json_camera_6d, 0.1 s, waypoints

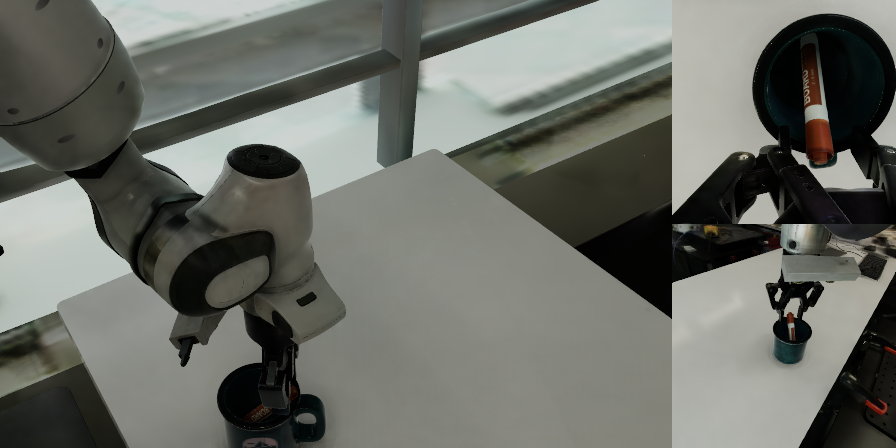R -64 204 983, 0 77 64, 11 -64 76, 48. Camera 891, 0 -77 -63
{"arm": {"position": [-0.064, 0.204, 0.983], "rotation": [-0.993, -0.072, 0.089, 0.114, -0.638, 0.761], "gripper": 0.048}}

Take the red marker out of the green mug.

{"arm": {"position": [-0.062, 0.205, 0.983], "rotation": [-0.994, -0.071, 0.088, 0.113, -0.628, 0.770], "gripper": 0.048}}
